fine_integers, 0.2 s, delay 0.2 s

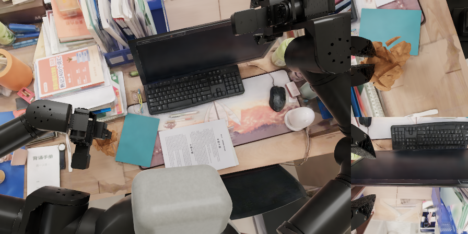R 607 -148 469, 43 18 -88, 81 34 47, 68. L 246 298 154, 0 0 -100, -3 100 0, 9. Camera 154 7 1118, 21 3 -98, 16 -99 0
60666,-14847,46885,15554,23426,5778,6839,24635,29839,15399,443,-31386,59,898

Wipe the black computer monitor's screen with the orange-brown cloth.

62586,-14497,47287,15628,23372,5757,6762,24614,29858,15397,444,-31383,46,0
